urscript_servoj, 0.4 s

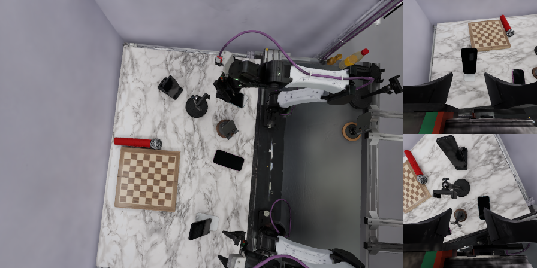R joints -2 59 62 -51 9 27, 267 -323 225, 66 -17 -73, -45 -87 -20, 86. L joints -3 28 41 -34 3 2, 227 288 241, 92 -10 -38, -11 -99 -1, 87. Camera 333 -54 1054, 1 -8 -100, -100 -8 0
servoj([-0.0337, 1.0226, 1.0793, -0.8844, 0.1584, 0.4686]) # right
rq_move(2) # right
servoj([-0.0529, 0.4962, 0.7155, -0.6016, 0.0549, 0.0282]) # left
rq_move(1) # left

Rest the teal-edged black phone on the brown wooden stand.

servoj([-0.0766, 0.9314, 0.8825, -0.9595, 0.0643, 0.4049]) # right
rq_move(0) # right
